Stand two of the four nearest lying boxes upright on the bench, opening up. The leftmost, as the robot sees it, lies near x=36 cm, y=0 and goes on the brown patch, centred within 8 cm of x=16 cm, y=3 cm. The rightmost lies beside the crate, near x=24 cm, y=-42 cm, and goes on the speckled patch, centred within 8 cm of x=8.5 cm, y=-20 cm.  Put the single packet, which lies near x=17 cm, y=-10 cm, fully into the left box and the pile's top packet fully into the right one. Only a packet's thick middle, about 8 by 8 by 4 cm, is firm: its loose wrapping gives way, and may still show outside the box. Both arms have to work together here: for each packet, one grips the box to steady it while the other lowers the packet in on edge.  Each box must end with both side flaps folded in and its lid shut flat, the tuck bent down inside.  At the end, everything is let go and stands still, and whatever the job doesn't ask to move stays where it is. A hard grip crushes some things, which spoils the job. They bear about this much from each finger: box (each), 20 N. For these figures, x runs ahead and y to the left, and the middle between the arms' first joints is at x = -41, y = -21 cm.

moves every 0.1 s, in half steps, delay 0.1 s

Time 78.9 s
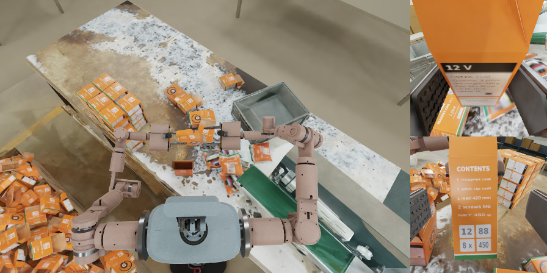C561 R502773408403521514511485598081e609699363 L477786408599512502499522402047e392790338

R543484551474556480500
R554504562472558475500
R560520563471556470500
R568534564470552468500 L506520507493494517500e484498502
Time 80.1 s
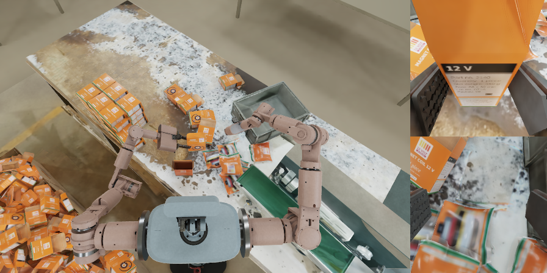C561 R543795426489593534594498535081e597683357 L481812413585553506506502400047e393786343

R497524410442530482500 L503566499498498504500
R481510403444524489500 L503548499
R470504396445522492500 L501532498497500503500
R474502424461514494500 L500514500e490496502
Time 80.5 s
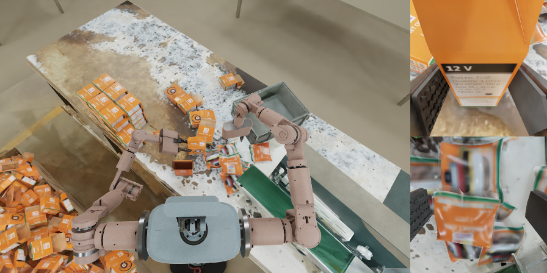C561 R542797406502600494599499516081e585691362 L481822412584555506507500400047e394788341

R481502448475508498500
R492502473487504499500
R497502492
hold
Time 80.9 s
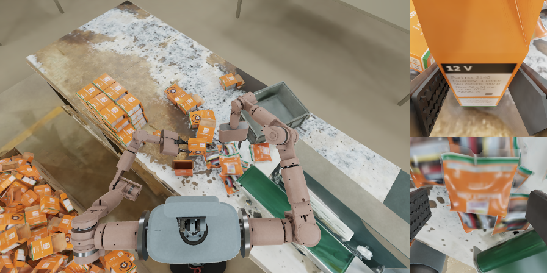C561 R539798399503598483599499512081e580696364 L482823412583555505506500400047e393788341

hold
L500502500
L500504500
L500504500
L500506500
L501506498
L501506498
L500506500
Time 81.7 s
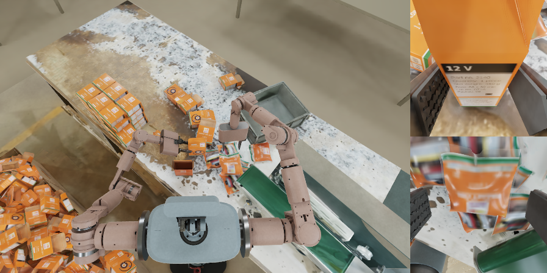C561 R539798399503598483599499512081e580696364 L481824413583555505506500400047e393788341

L500506500e487498501
L500506500e485498500
L498506499
L500504500
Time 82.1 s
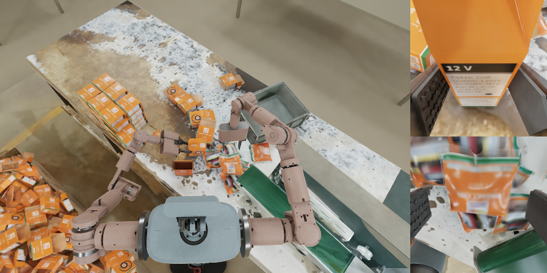C561 R539798399503598483599499512081e580696364 L482825412583555505506500400047e392788341

L500500500
L500500500
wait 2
R502524496500502500500
R504550491500506500500
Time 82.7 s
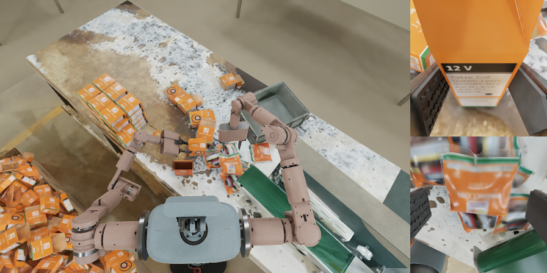C561 R538799400502599483599500511081e581697364 L482825412584554505506500400047e392788341

R504568486
R504576485500504500500
R504570485
R504564486
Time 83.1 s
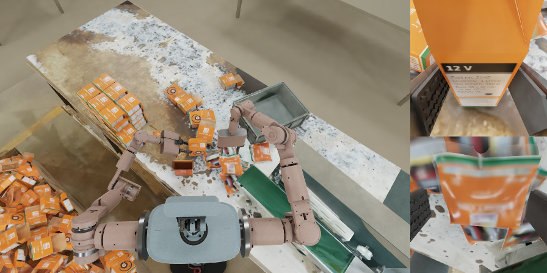C561 R538813396501599483600500508081e582702366 L482825412584554505506500400047e392788341

R502546490e507534509
R501534492e508530508
R500516496
R501504498
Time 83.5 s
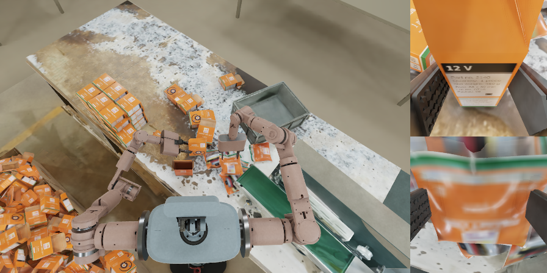C561 R539821395502598483600499508081e583707367 L482825412584554505506500400047e392788341

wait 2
R502504501
R506506501
R505510498
R503514499
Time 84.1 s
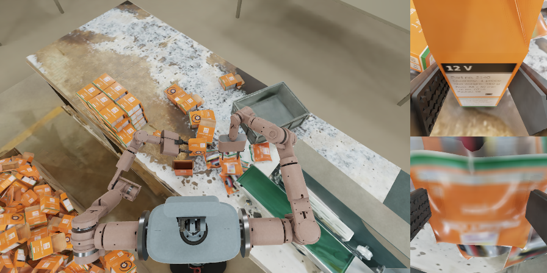C561 R540822395502599483600500508081e584708368 L482825412584554505506500400047e392788341

R502518496
R502518496
R501512498
R499510497
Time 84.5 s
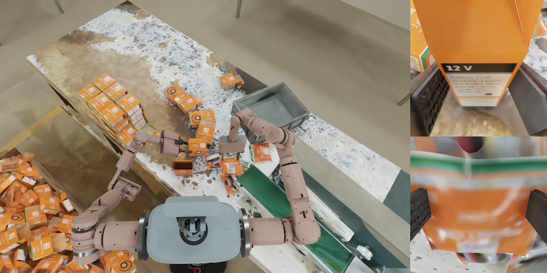C561 R540824395502599483600500508081e584709368 L482825412584554505506500400047e392788341

R499506497
hold
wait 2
R500500500500500500492
R500500500500500500492
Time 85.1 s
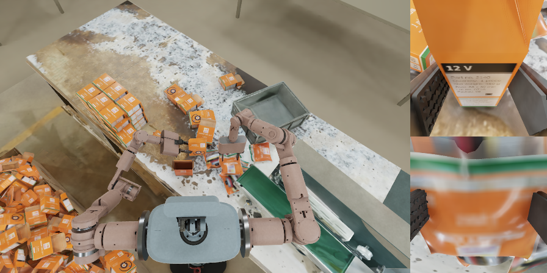C561 R540825395502599483600500508078e584710368 L482825412584554505506500400047e392788341

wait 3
R500500500500500500507
hold
hold
R499480502
R497464503
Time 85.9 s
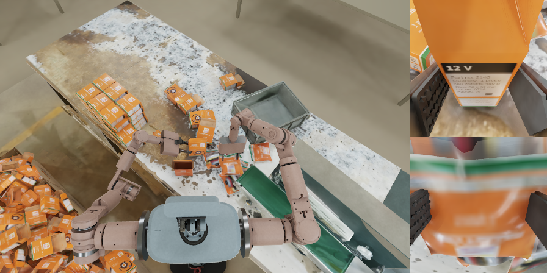C561 R540825395502599483600500508077e584709368 L482825412584554505506500400047e392788341

R495446507
R492434509
R492434509
R494440508
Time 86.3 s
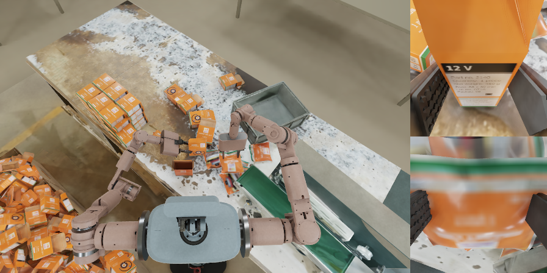C561 R540813395502598482600499508077e583703366 L482825412584554505506500400047e392788341

R495454507
R496470505
R499484502
R499494502
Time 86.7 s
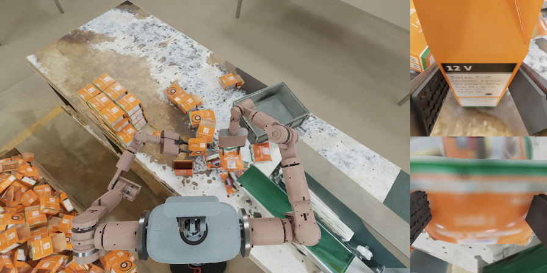C561 R539807396502598483600499508077e583700365 L482825412584554505506500400047e392788341

Re504508502
Re504508502
hold
hold
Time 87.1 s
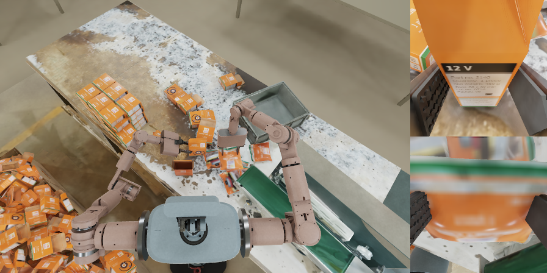C561 R538806396502598482600500509077e583700365 L482825412584554505506500400047e392788341

hold
hold
hold
hold
hold
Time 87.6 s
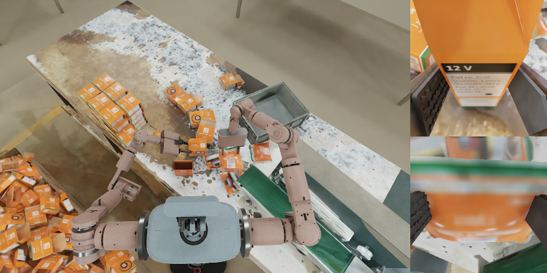C561 R538806396502598483600499509077e583699365 L482825412584554505506500400047e392788341

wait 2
R491492531514500502500
R480482561530500502500
R474472587542500503500
R469468602549500503500
R460468609553500503500
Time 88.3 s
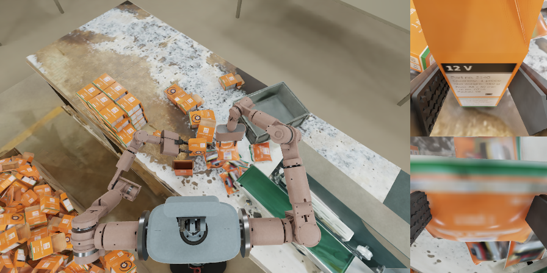C561 R532801413499599511600501506077e581693362 L482825412584554505506500400047e392788341

R454468607556500502500
R432482588553498503500
R415498572549496502500e423506487
R401516544541496500500e409530489
